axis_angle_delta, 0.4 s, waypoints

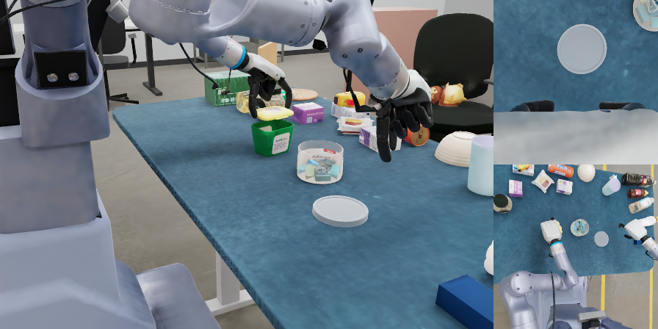R 475 -284 140, -13 16 -98, 74 68 1, 52, tips -21 90 124, -37 134 142, -32 79 89, -45 82 71, -59 81 57. L 446 121 106, 7 -29 -95, 97 26 0, 91, tips -2 76 137, 13 155 145, 18 81 91, 33 83 75, 50 82 65. Camera -15 -868 413, 35 86 -38, 93 -38 0

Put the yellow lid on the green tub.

right position: 0.0 0.0 0.0; gripper: 5.7; thumb: 0.0 0.0 0.0; index: 0.0 -0.1 0.0
left position: 0.1 0.0 -1.5; rotation: -0.10 -0.04 0.99 0.7; gripper: 7.5; thumb: 0.0 -0.1 0.0; middle: 0.0 0.0 0.0
